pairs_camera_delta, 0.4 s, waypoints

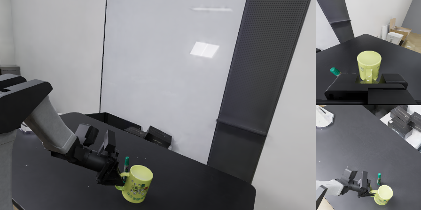R -131 267 676, 81 44 38, 24 34 -91, 14. Camera 559, 14 -95 -28

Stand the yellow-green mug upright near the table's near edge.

position x=-7 y=-17 z=-24 rotation rx=-6.7 ry=-2.1 rz=+22.0 grip=-14
